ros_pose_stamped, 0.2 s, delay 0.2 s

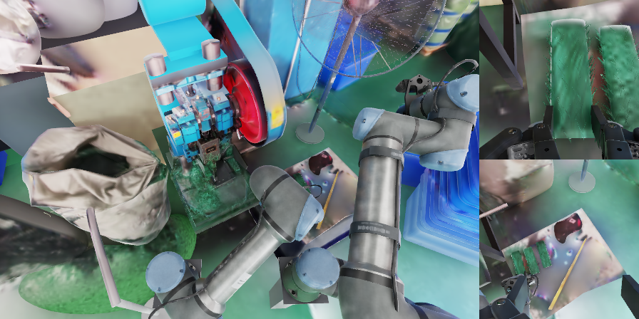R 373 -463 485, 48 -1 -87, -2 -100 0, 87. L 413 -254 -133, 58 19 -79, 31 -95 -1, 38. Camera -158 22 1089, 57 -3 -82, -3 -100 1
right_pose: {position: {x: 0.3735, y: -0.4628, z: 0.4846}, orientation: {x: 0.968, y: -0.007, z: 0.250, w: 0.003}}
right_gripper: {position: 0.0874}
left_pose: {position: {x: 0.4133, y: -0.2536, z: -0.1332}, orientation: {x: -0.935, y: -0.146, z: -0.320, w: 0.054}}
left_gripper: {position: 0.0380}

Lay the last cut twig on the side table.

right_pose: {position: {x: 0.3735, y: -0.4628, z: 0.4847}, orientation: {x: 0.968, y: -0.007, z: 0.251, w: 0.003}}
left_pose: {position: {x: 0.4133, y: -0.2536, z: -0.1393}, orientation: {x: -0.934, y: -0.146, z: -0.320, w: 0.054}}
left_gripper: {position: 0.0578}
